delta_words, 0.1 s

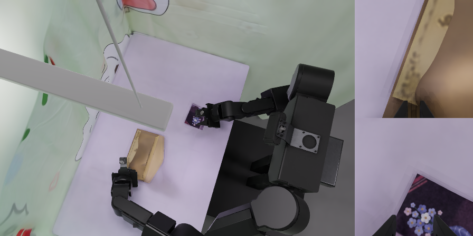R 96 1282 324, -67 74 -5, -8 -1 100, 32. L -213 1310 110, -3 83 55, 100 1 3, 10. Camera 1334, 0 97 25, 100 0 0

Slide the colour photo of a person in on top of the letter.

R right 22 up 15 away 7 tipnear 1 cw 3 tipleft 2 close 1 L right 5 down 6 away 1 tipnear 1 cw 1 tipright 1 close 1
